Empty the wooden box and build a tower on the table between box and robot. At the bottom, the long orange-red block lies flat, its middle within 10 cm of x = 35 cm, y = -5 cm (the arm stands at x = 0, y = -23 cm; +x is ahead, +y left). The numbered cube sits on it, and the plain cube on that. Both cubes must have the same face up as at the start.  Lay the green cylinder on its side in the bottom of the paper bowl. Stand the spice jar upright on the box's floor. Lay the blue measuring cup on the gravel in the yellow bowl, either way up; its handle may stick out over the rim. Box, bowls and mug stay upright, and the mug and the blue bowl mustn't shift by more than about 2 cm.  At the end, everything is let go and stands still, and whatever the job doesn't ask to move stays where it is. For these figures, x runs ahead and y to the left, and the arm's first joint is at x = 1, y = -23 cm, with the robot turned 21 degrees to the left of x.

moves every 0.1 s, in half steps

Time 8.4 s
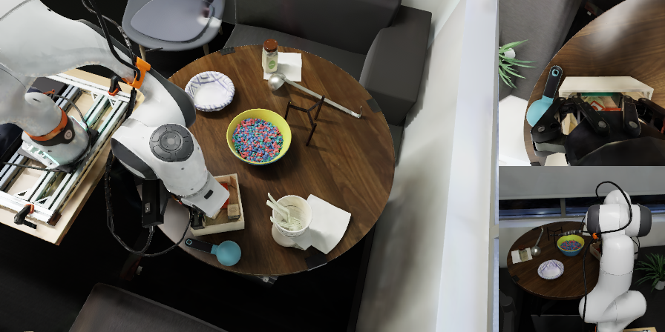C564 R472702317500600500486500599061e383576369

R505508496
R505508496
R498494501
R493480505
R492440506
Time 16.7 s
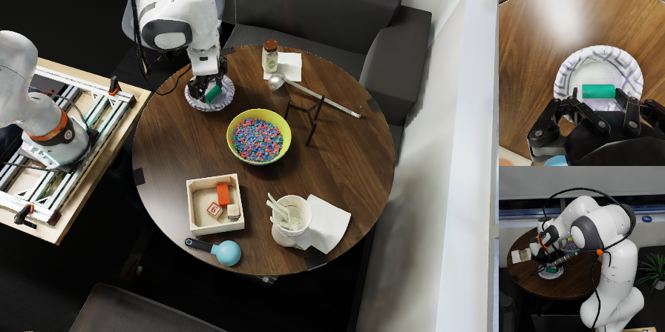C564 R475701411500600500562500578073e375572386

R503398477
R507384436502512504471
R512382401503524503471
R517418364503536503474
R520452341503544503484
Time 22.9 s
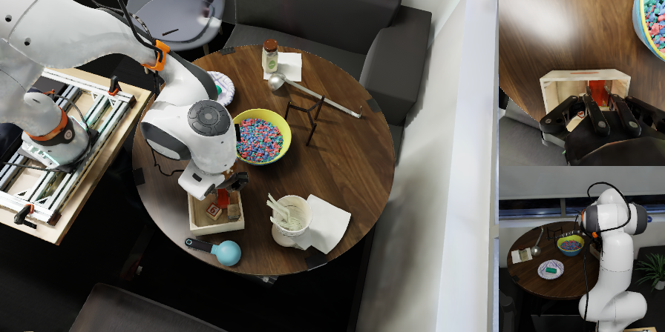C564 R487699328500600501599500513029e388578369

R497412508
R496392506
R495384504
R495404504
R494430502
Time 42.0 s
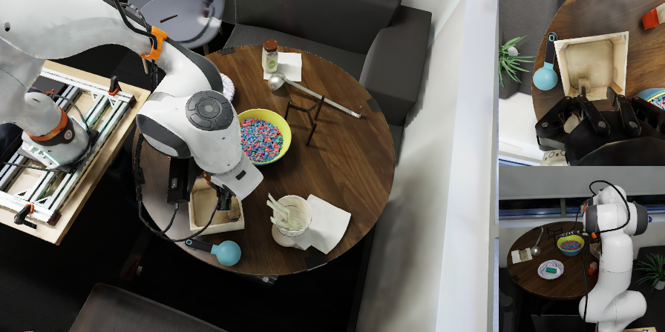C564 R491687322501600500497500600045e387578369

R512516477502494506500
R507508482502494504500
R504504483502496504500
R502506484502496504500
R502508484502496504500
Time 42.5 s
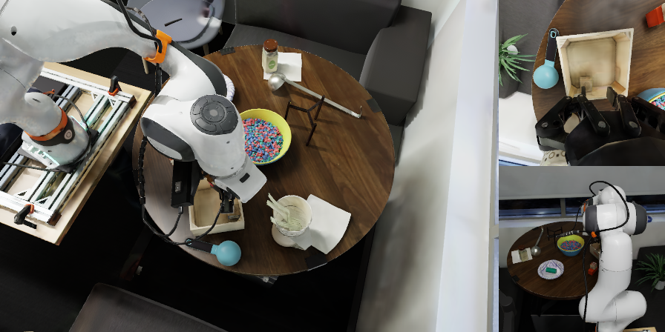C564 R492687321501600500495500600045e389579369

R506512478
R511514476
R510512483
R509508490
R506504498
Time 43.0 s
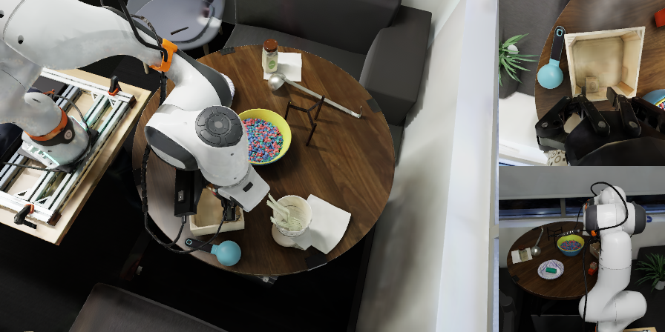C564 R493689317500600500494500600045e392580367

hold
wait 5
R497508503
R491516504
R491526504
R493534505
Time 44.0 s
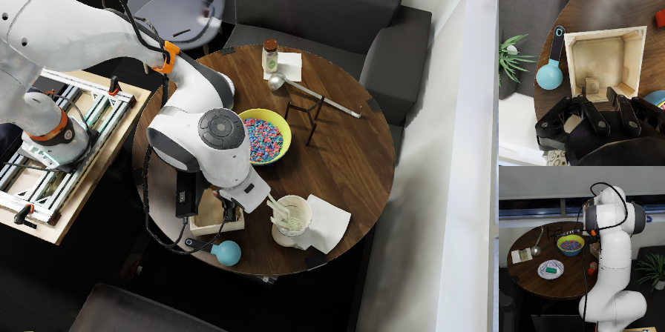C564 R492691317498600501494499600045e393581367

R493540505
R496542502
R496544502
R496544502
R496538502
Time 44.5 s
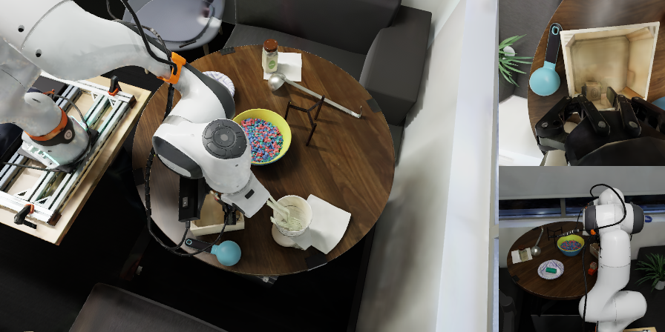C564 R492698318497600501494499600045e395582366

R496532502
R497520503498500496460
R497512503498500496460
R499506503498500494460
R499504503498500494469
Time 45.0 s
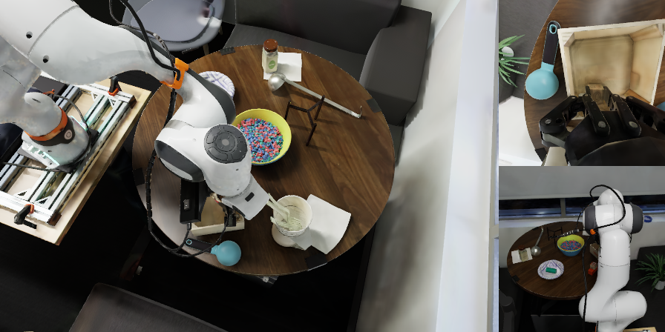C564 R492701318497600501494499600030e397583366

R499504503498500494470
R497504503498500496470
R495504504498500496470
R493504505
R493504505
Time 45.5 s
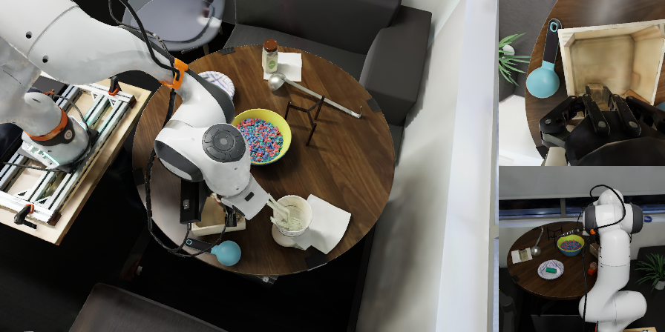C564 R492701317499600500494499600030e396583366

R493504505
R493504505
R487492506
R479480507
R479444507
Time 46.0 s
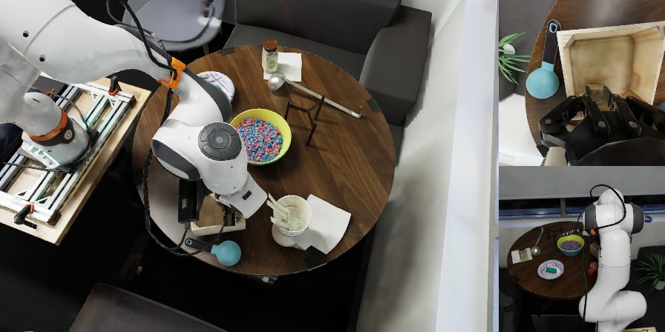C564 R492700318500600500494500600030e395582366

R483408505
R486386504
R487380501
R490400498
R491424495
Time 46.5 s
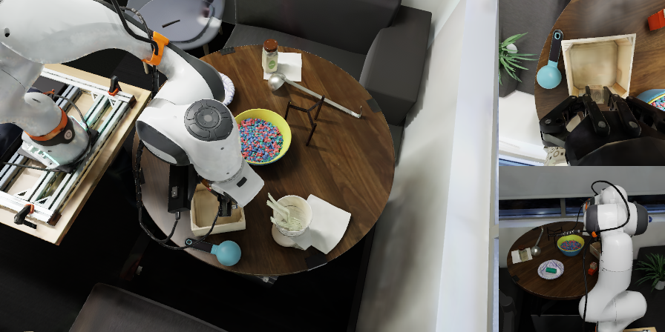C564 R491685319502600501494499600030e388578368

R493454494499500507490
R494472492499500507490
R496482491499500507490
R498484490498500505490
R498484490496500506490
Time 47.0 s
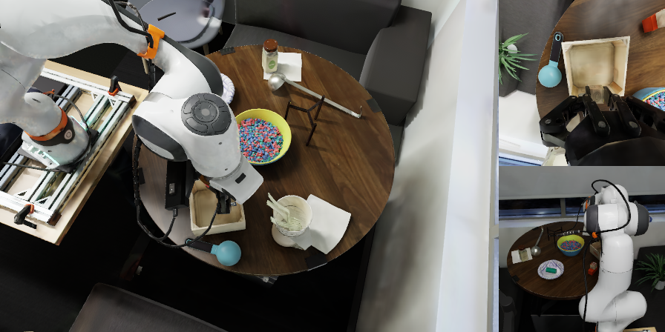C564 R490683319502600502494498600030e387578369

R498484490496500506490
R498484490496500506490
R500488491
R501494493
R500500496
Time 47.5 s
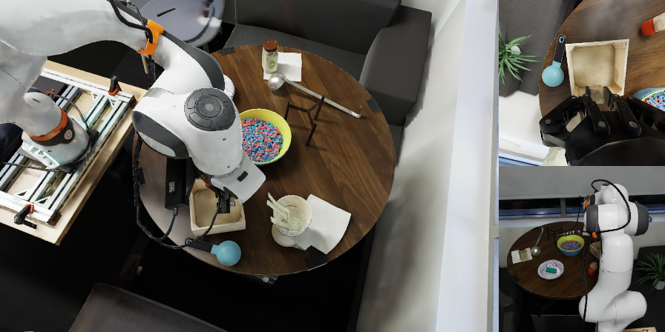C564 R490680318499600500493500600030e387578369

R501504497
R502506499
R502506499
R502504499
hold
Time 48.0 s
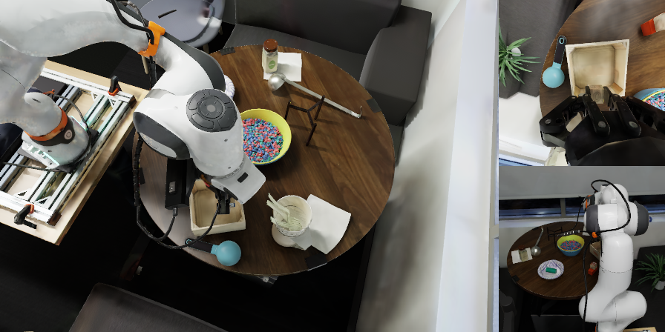C564 R490681318498600500494500600030e387578369

hold
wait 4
R491498510502510499490
R481498521502520499490
R448494551502546499490
R417490580502566499490
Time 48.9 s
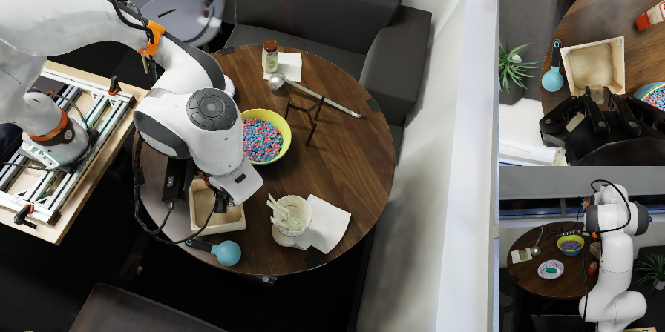C564 R488681320498600501509500600030e385577370

R383482612499588498490
R359476633498600496490
R348476642498608494490
R342480643498610494490
R351496628497594493490
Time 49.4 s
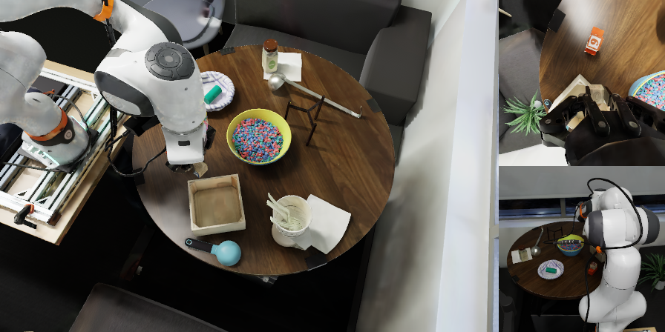C564 R469678341496600501567502574030e365571378

R362512614497578493490
R394532583499548492490
R422548556499526492490
R450546530501512493490
R469542518502506495490
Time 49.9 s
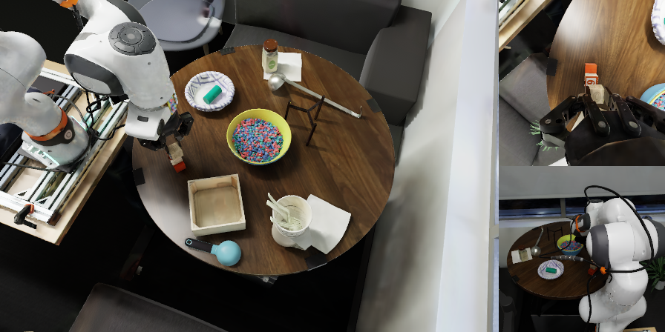C564 R455683353498600500584502554030e349570384

R481526512502504495490
R487514510
R491506508
R491504508
R491504508
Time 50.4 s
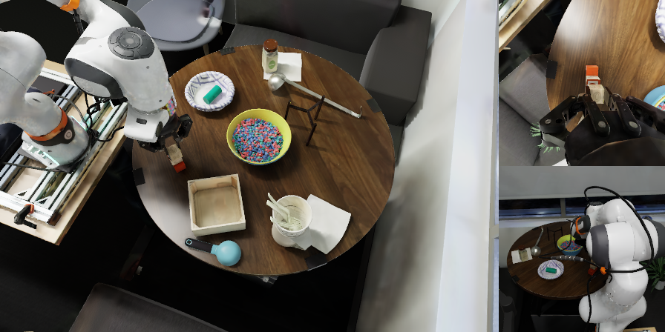C564 R454685353498600500585502553030e349570384

R491504508
R488506512
R486506517
R489502516503500497524
R493500514504500498524
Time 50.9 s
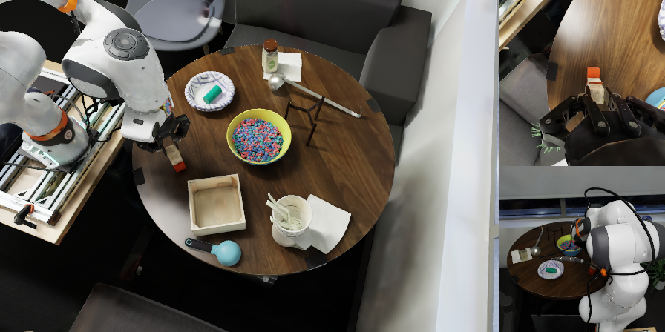C564 R452686354499600500585501553034e347570384

R495500513502500499524
R499498513502500499516
R501498513502500499507
R500498511
R500498509
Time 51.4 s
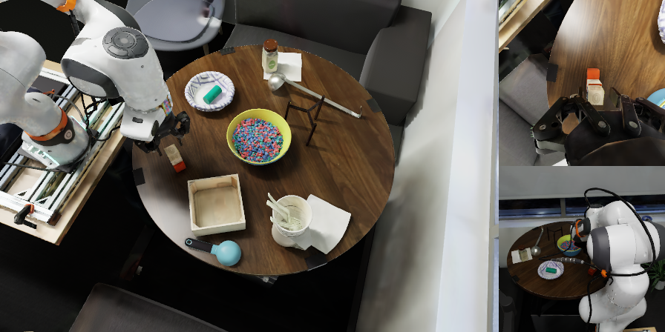C564 R452686354499600500585501553054e347570384

R499498507
R500500504
hold
hold
hold
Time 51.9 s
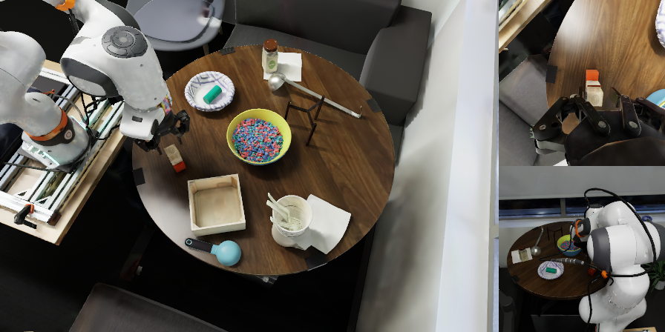C564 R452686355500600500585500553054e346570384

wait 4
R502486495
R505472491
R527458456502498499526
R547446423501498502526
R569454383502496504522
R587472353501494506513
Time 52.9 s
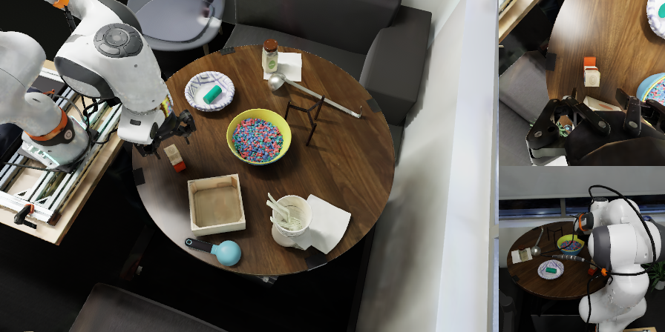C564 R458678347504600501585496552078e349570383

R598494333500492509500
R605512326500490511500
R608518327500490511500
R611520328500490511500
R613524333502490510500
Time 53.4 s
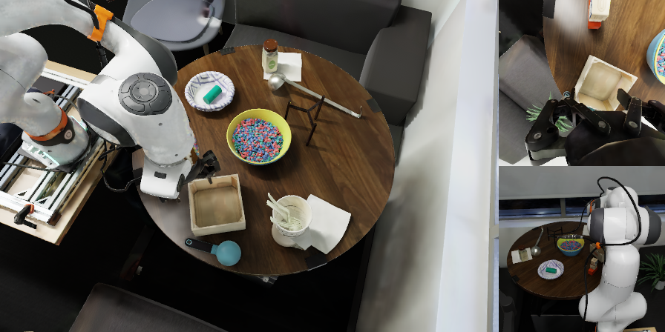C564 R474676318504600500584497554080e370572373

R612528336502490510500
R600554354502490510500
R589580372502490510500
R567598408504492509500
R548606435503494507500
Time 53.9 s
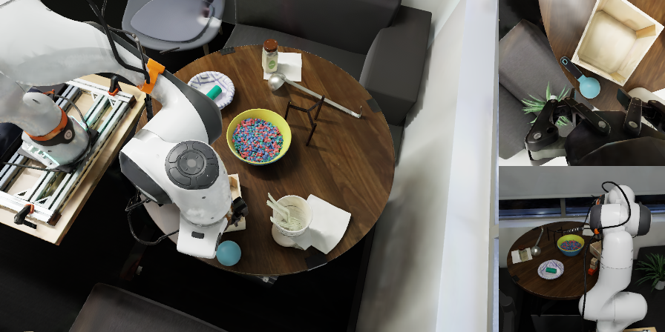C564 R488685296502600500583499556080e391581362

R533588460502494506500
R523566473502494504500
R517540479501494502500
R514522483
R511514484
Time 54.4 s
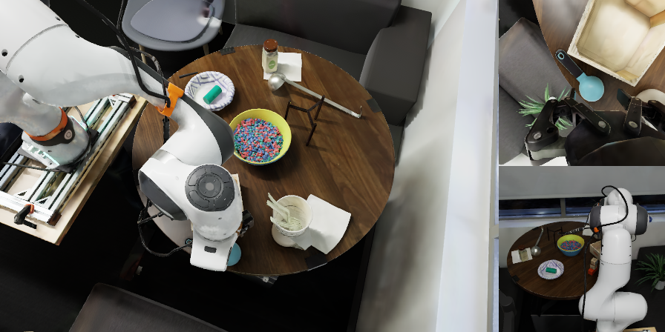C564 R490694294500600500583500556080e398586359

R509514485
R507516486
R508516488
R509516485
R512514482
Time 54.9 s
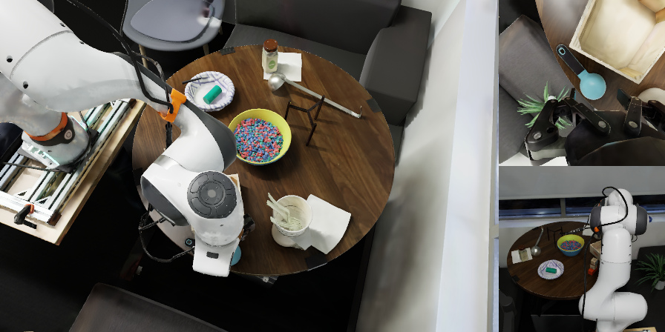C564 R491695292500600500582500558080e399587358

R510508487
R506502493
hold
R502496506
R501496506
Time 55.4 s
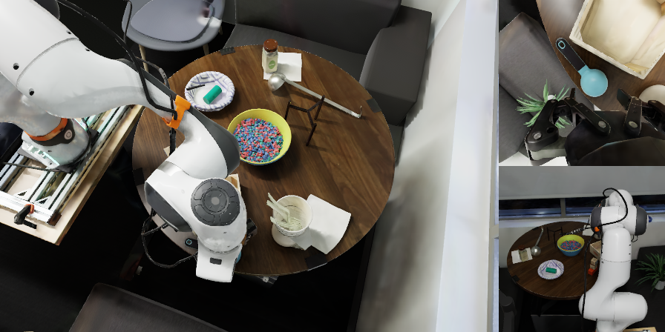C564 R492696290500600500581500558080e401589357

R499496507
R498498505
R495498504
R495498504
R495498504
R497498503
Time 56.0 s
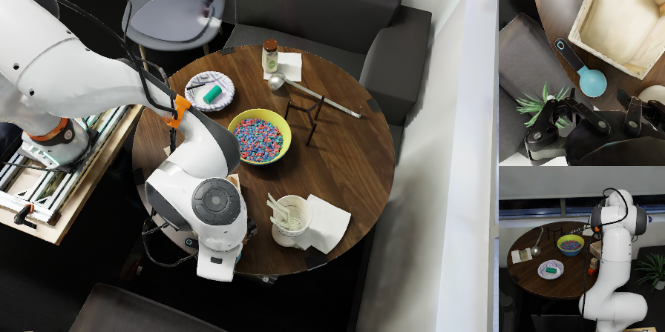C564 R492697290500600500581500558080e400589357

R496496502
R496496502
R498496501
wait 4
R496514502
R495528504
R495550504
R496568502
